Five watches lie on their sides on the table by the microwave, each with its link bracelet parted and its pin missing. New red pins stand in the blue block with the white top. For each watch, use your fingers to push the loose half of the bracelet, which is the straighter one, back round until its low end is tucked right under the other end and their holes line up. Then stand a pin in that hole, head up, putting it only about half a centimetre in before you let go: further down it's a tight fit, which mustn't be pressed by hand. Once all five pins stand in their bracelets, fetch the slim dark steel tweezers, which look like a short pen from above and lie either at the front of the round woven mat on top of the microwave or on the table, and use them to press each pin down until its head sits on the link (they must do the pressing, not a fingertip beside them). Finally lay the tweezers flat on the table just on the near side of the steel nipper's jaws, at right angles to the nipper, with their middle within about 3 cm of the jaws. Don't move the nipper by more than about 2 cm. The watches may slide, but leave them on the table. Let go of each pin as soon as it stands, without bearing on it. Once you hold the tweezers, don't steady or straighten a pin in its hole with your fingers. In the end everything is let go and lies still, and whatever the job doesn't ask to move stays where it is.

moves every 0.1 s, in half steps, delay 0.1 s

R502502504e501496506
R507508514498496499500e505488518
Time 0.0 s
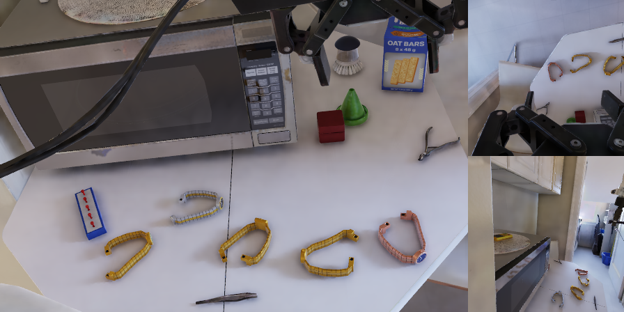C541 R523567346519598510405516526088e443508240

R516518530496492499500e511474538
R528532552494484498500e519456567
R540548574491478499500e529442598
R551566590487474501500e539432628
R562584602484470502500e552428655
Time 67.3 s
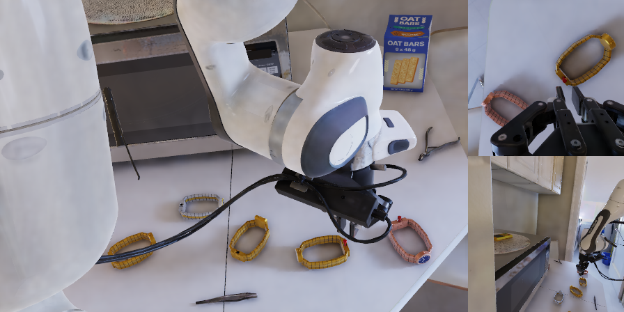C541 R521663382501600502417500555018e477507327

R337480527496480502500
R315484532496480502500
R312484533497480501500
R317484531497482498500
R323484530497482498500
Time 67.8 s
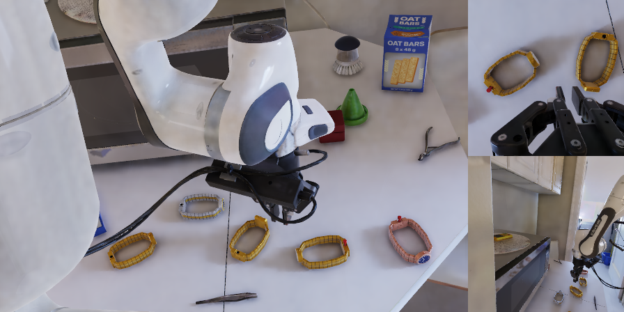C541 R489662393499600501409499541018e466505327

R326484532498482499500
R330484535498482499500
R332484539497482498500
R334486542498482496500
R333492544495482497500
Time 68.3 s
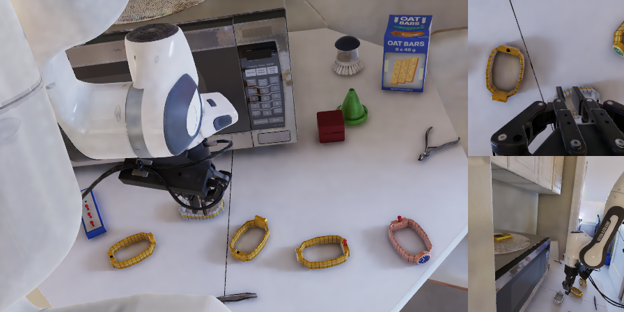C541 R455660401498600502404498528018e455506328

R335498545495482497500
R335504548493482496500
R337506549494482494500
R341510549494482494500
R346514550494482494500
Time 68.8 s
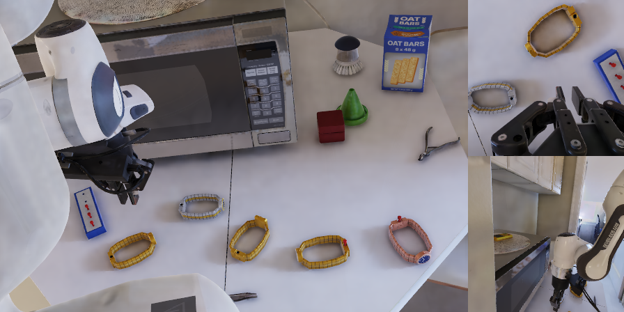C541 R425659409497600503401497516018e446509331

R377522542494482491500
R408530535494484491500
R451526523495490492500
R482520512495496492500
R502510504495498492500
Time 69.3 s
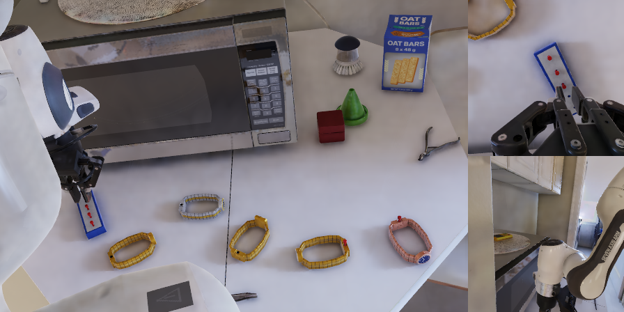C541 R402662416496600502400496504018e438516337

R508502498495500492500
R509498497495500492500
R510496495495500492500
R509496497497502493500
R507498497
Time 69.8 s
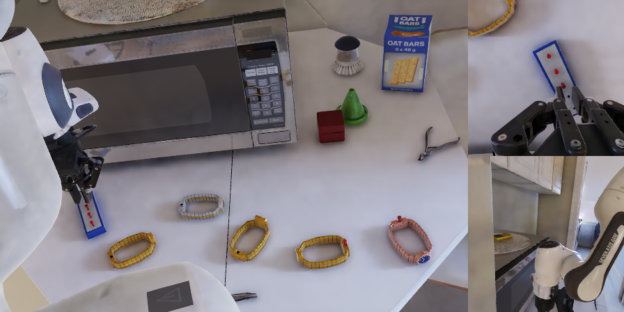C541 R403663416499600500400499503018e437517338

R504498498
hold
hold
hold
hold
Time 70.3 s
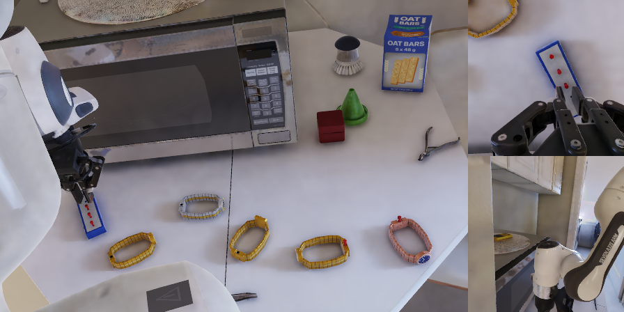C541 R403663416500600500400500504018e437517338

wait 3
R499506502
R497512505
R497518505
R497522505
R497524505
R497524505
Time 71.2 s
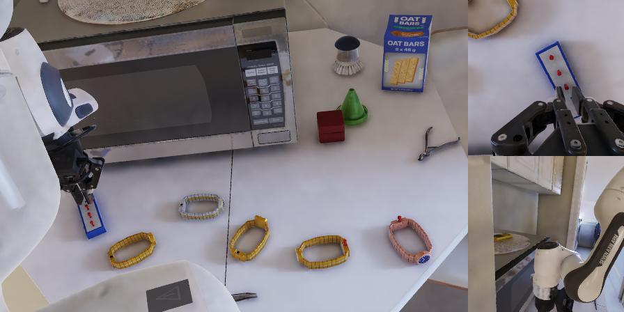C541 R404664416500600499400500504018e437518338

R496520507
R495516508
R496512509
R495510511
R496510509
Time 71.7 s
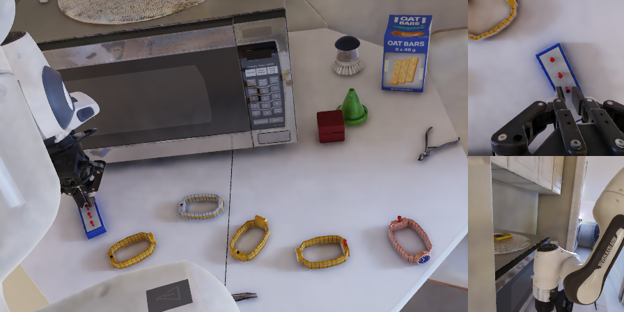C541 R404665416501600499400501504018e436519339

R496508507
R498506503
hold
hold
hold
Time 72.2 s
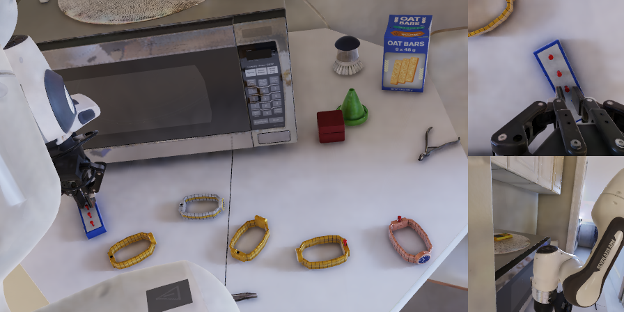C541 R403667417500600500400500504018e436520340

hold
R500498500500500500482
R500498500500500500482
R501498498500500500486
R501498498500500500495
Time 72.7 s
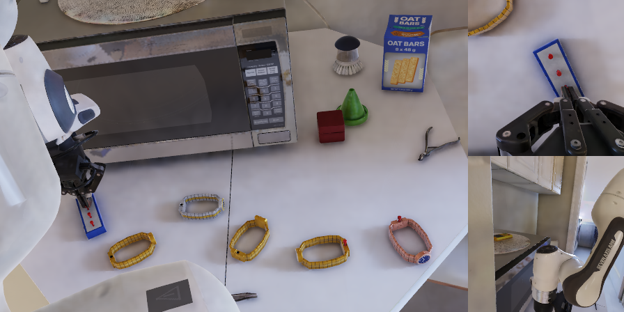C541 R403667417500600500400500504005e436520340

R501498498500500500495
R501498498500500500495
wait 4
R502496494
R504494491498500499495
R504490491
R504486491
R504482491
R504478491
R505472489
R506468487
R505460484
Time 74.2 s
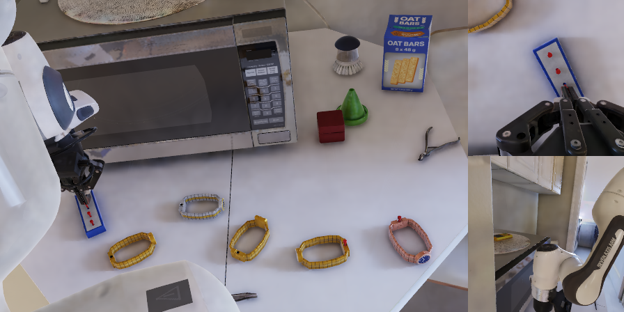C541 R403665418500600501400500504005e436519339

R508456481494500498495
R536460471494496498495
R562466459494492498495
R605478444494488498495
R638484435496484499495
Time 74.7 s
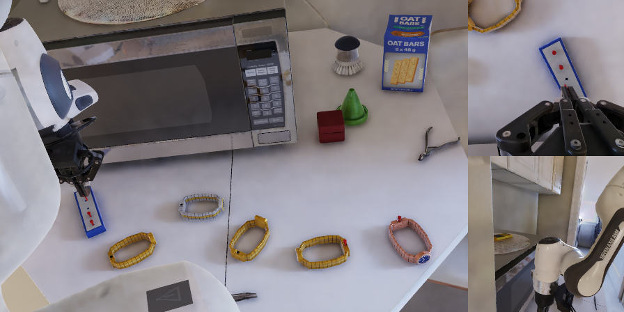C541 R406659417500600501400500503005e439515336

R661486443497482501495
R670488455500482500495
R662492479502482501495
R650496500502482501495
R616508509502482501495
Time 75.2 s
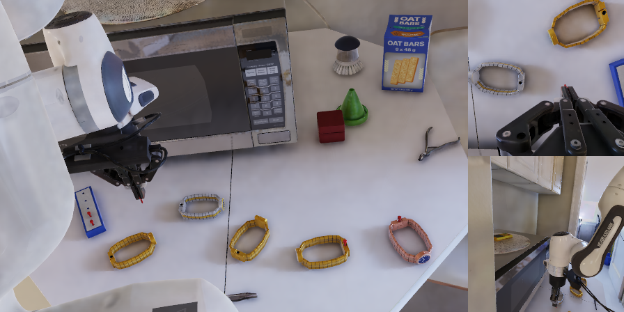C541 R435659411501600499400501495005e449510333

R586518511501482503495
R546518506501486503495
R518516502501488503495
R499512502501492503495
R493508500501494503495
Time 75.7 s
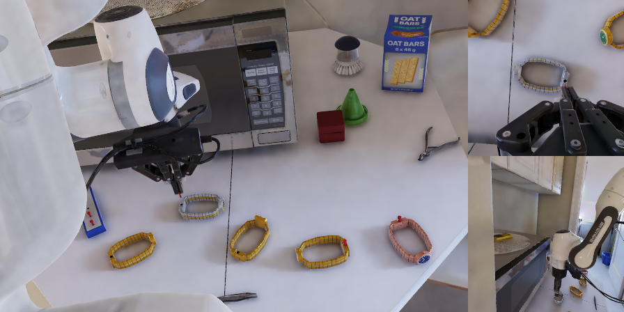C541 R450660413501600500401501489005e455510334

R493508500
R497508501
R497506501
R500506500
hold
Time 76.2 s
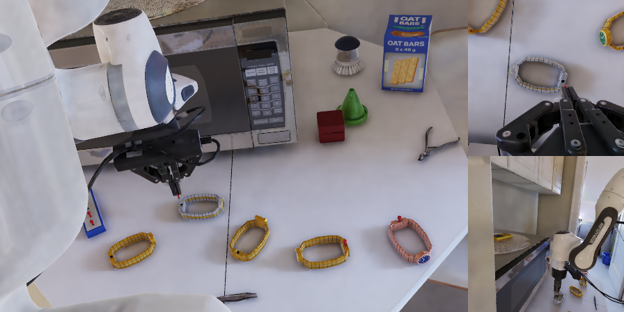C541 R449661413500600500401500487005e455510334

hold
hold
hold
hold
hold
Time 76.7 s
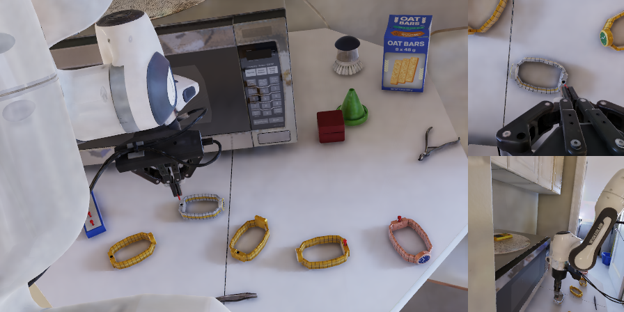C541 R449661413500600500401500486005e455511335

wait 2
R501504503
R502510504
R502514504
R502516504
R502514504
R501512506
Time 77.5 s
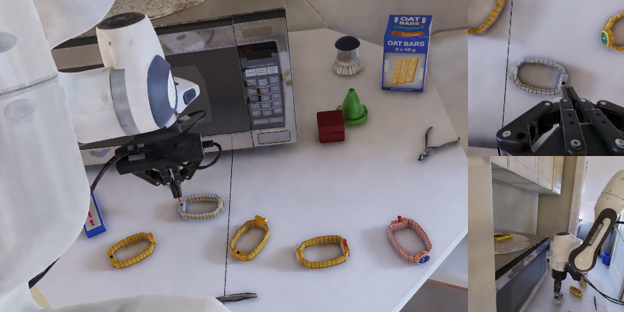C541 R449663412500600500401500487005e455511336

R501508506
R501504506
R501504506
R500502507
R501502506
R501502506
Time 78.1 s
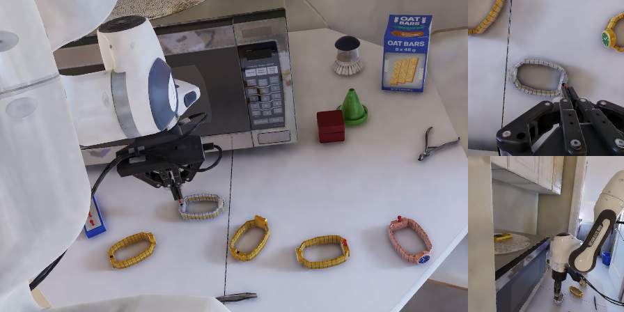C541 R449663413500600500401500487005e455512336

R502502504
hold
hold
hold
hold
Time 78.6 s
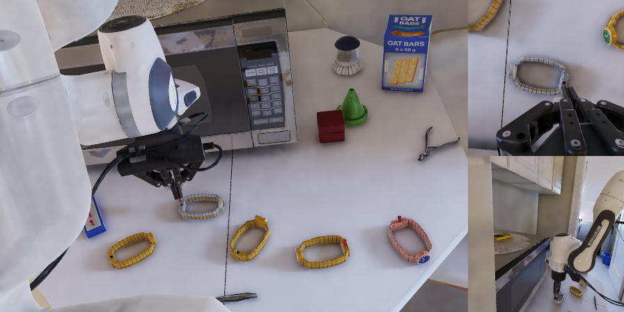C541 R449664413500600500401500487005e455512337

hold
R501502498
R500504500
R500508500
R500510500
R500510500
R500510500
R500508500
R499504502
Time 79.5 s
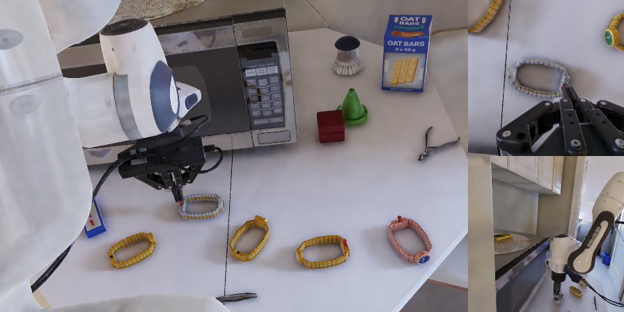C541 R449665413500600499401500487005e455513338

hold
hold
hold
R499502502501500498514
R500502500501500498513
R500502500501500498512
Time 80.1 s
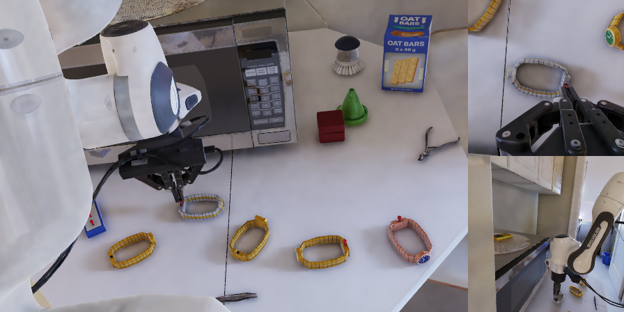C541 R449666413500600500401500487015e455513338

hold
hold
hold
hold
hold
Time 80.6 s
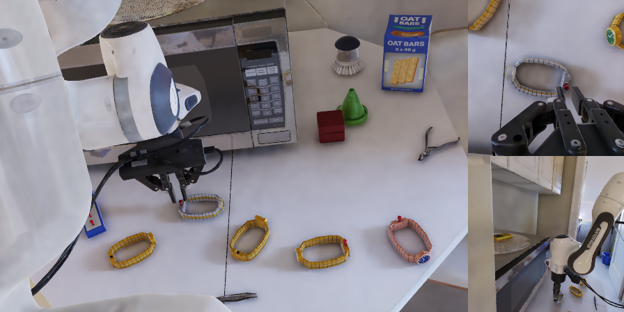C541 R449666413500600500401500486018e455513338

hold
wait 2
R501490498
R499482497
R499468497
R499454497
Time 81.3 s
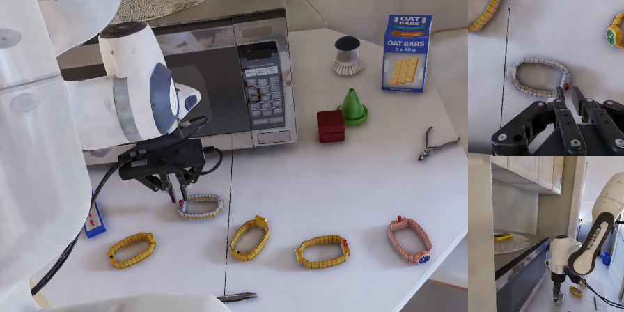C541 R449666413500600500401500486018e454513338

R473456490499508502500
R449464479497516501500
R406474465494522501500
R376480455494526501500
R357482459494526501500
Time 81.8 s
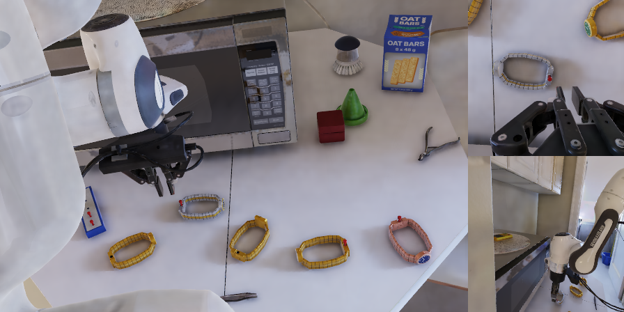C541 R439662414500600502400500495018e451511335

R350482467494528501500
R359486482496528499500
R369492496496530499500
R399502506494530498500
R424516510493530500500
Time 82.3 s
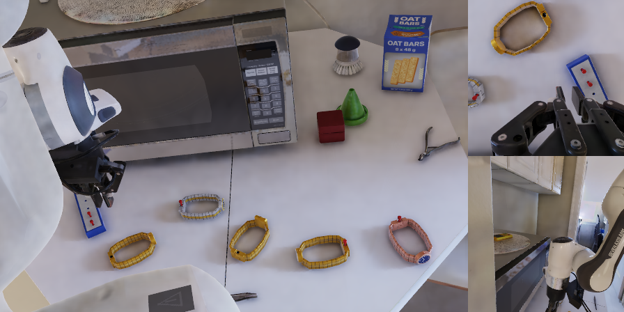C541 R411660410499600503401499512018e441512333

R460520510493522500500
R484518506493514500500
R498510503493508500500
R500502500493506500500
R498498499493504500500
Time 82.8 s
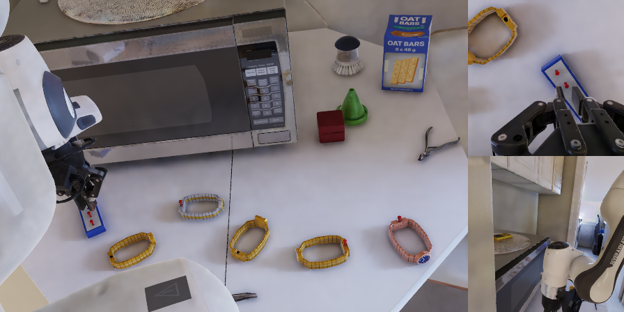C541 R406663412500600503402499520018e437514335

R495498497493504500500
R495498497494502501500
R497500498
hold
hold
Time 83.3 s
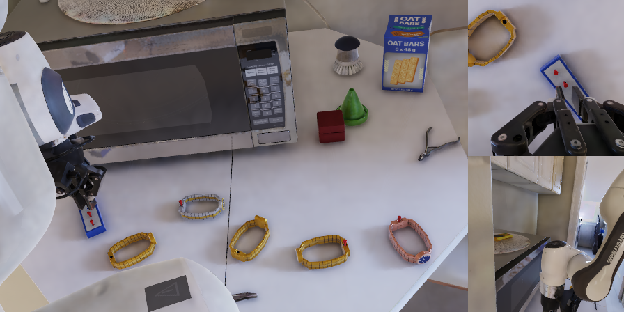C541 R406662411500600500403500522018e437514335

hold
hold
hold
hold
hold
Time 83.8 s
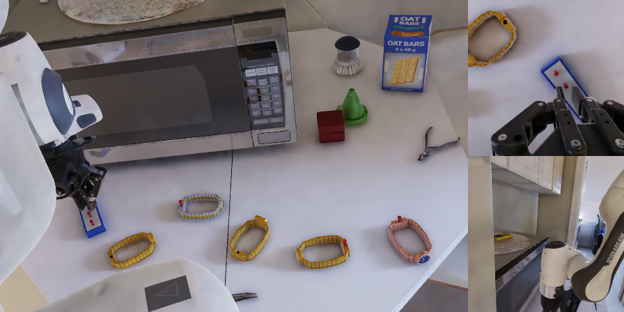C541 R406663411500600500402500522018e437515335

R499506502
R498514503
R497518505
R498522506
R498520506
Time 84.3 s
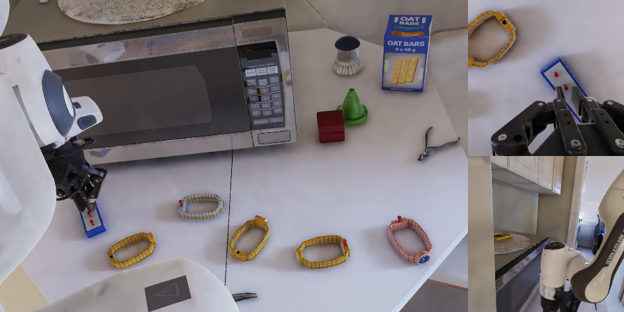C541 R406664411500600499402500521018e436515336

R498516506
R498510506
R498506506
R498504506
R498502506
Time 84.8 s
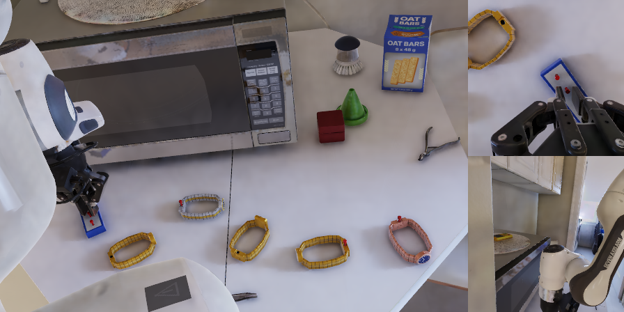C541 R406666411500600498402501521018e436517337

R498502506
R499502504
hold
hold
hold
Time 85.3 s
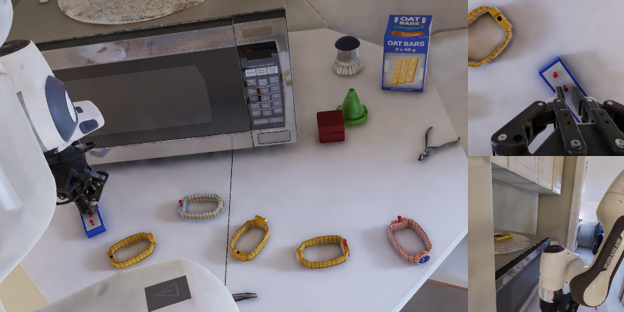C541 R405666412500600500402500521018e436517337

hold
hold
hold
R501500498500500500482
R501500498500500500482
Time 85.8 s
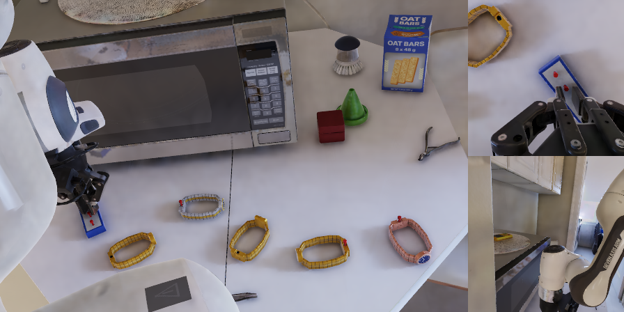C541 R406666412499600500402500521015e436517338

R501500498500500500485
R501500498500500500495
R501500498500500500495
R501500498500500500495
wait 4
R502498494498500499495
R504496491
R504492491
R504488491
R504484491
R503478492
R503470492
R503464492
R503456492
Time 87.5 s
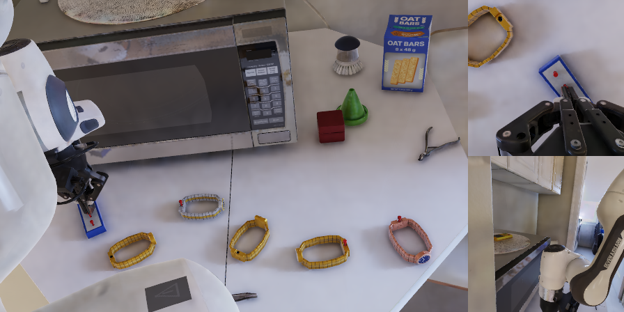C541 R406665412499600500402499521005e436516337

R504448491
R523454458495486497495
R539462425495474497495
R565474382495462497495
R583480354498458496495
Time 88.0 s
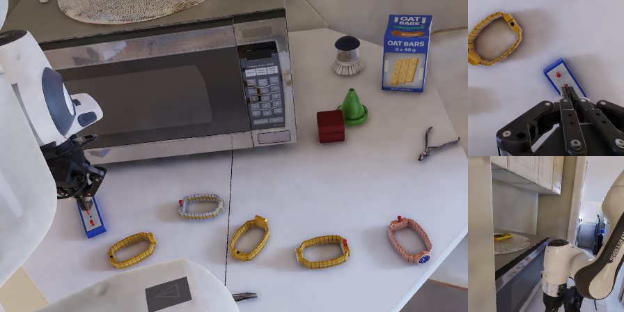C541 R409661406499600499401499512005e439511332

R578490365501454498495
R568498384503454499495
R542494427503466499495
R522490462503478499495
R508486488503488499495
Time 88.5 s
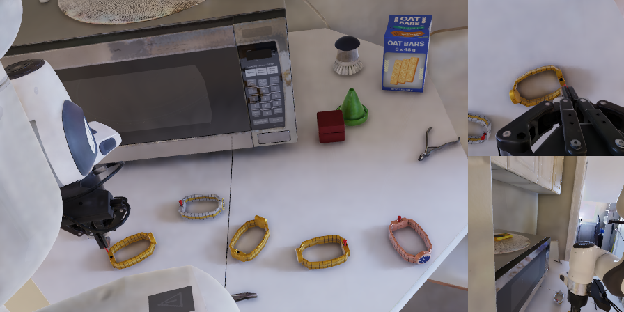C541 R420663386499600498401499489005e444505325

R502484501503494499495
R502486504
R504488505
R503488502
R504492501
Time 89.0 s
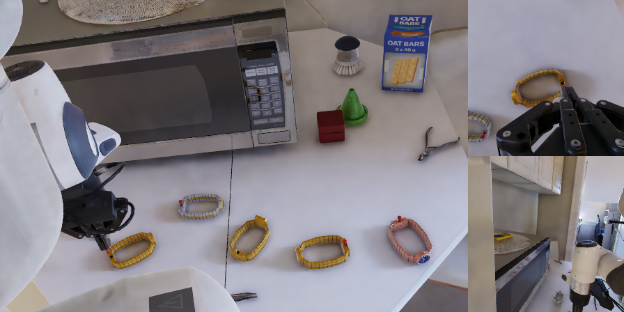C541 R420662387499600500401499487005e445504324

R503496499
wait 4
R499506502
R499512502
R499516502
R498518503
R498520503
R498520503
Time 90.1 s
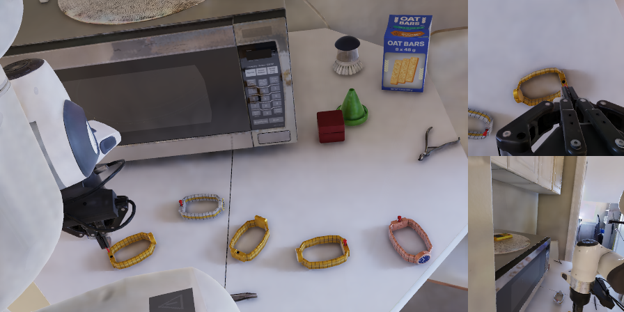C541 R420661386500600500401500486005e445504323

R498518506
R497516508
R496514509
R496514509
R496514509
R496512509
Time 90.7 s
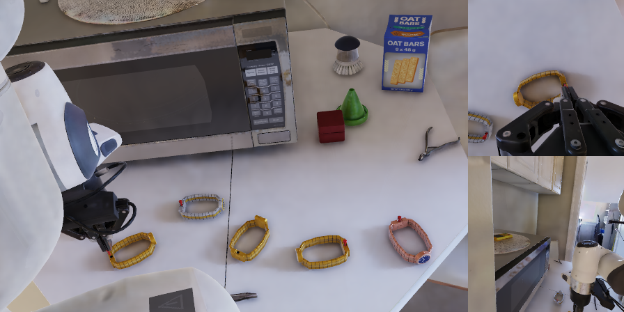C541 R420662386500600499401500486005e445505324

R496510509
R496506509
R498502506
hold
hold
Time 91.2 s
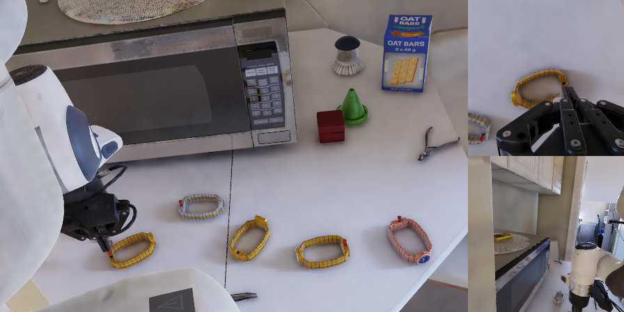C541 R420664387500600499401499487005e445506326

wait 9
R501498496
R501498496
R501498496
R501498496
R501498496
R501498496
hold
hold
hold
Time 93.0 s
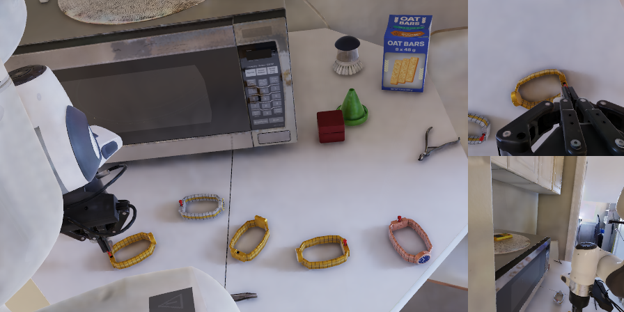C541 R420664386500600499401500487005e445506326

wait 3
R499504502
R499506502
R499508502
R499512502
R500514500
R500516500
R500516500
R499516502
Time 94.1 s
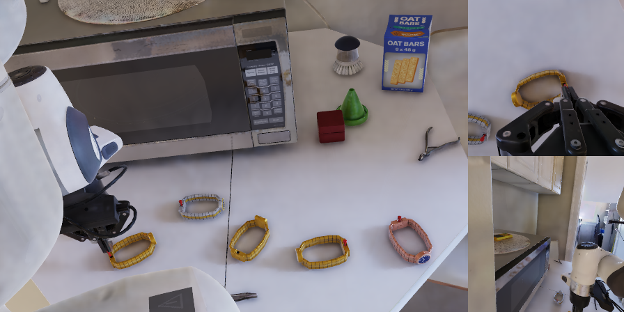C541 R420664386500600500401500487005e445505326

R498514503
R498514503
R498514503
R498514503
R499514504
R498510506
R498506506
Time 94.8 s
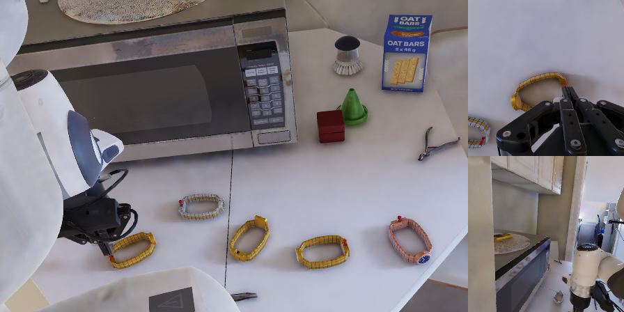C541 R420665386500600500401500487004e444506326

R497502508
R498500506
R498498503
hold
hold
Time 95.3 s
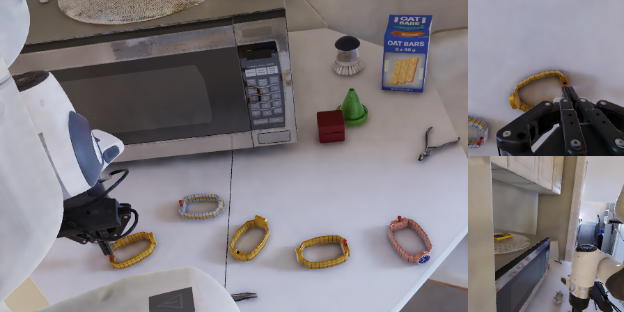C541 R420666387500600500401500487004e444507327

hold
hold
R501498498500500500514
R501498498500500500514
R501498498500500500513
hold
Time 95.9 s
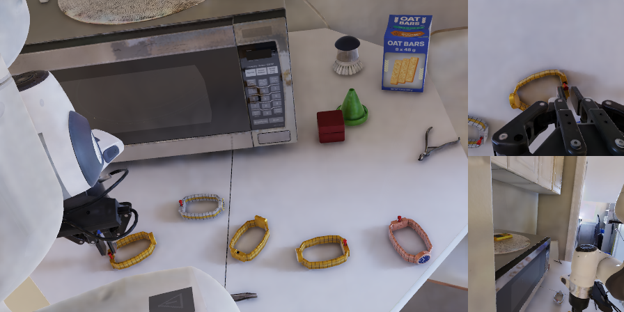C541 R420666387500600500401500487017e444507327

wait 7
R501490498
R501482498
R501468498
R502456497
R488462518498512499500
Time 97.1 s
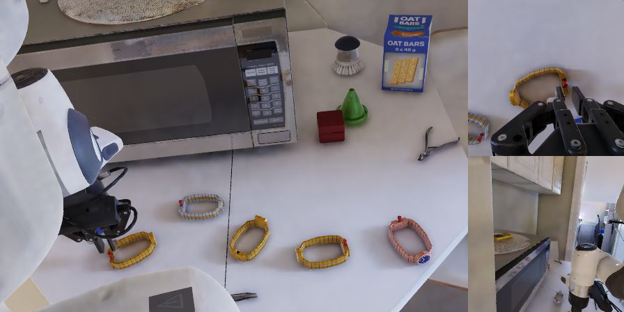C541 R419664388499600501401499487018e444506326

R474470540498526499500
R452484574498536499500
R436498602496542499500
R438516598496544499500
R445536588496546499500
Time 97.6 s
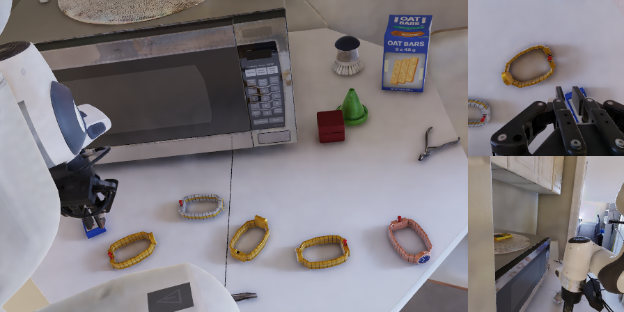C541 R413657399500600502400500507018e443506326

R464540555494534501500
R478536531494522501500
R489526514494512501500
R493516507496506499500
R493510503496504499500
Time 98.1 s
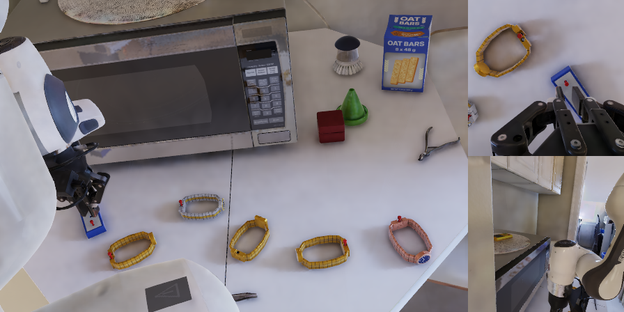C541 R409661406500600502402500520018e439511332

R492510502
R493508500
R496508502
R499506502
hold
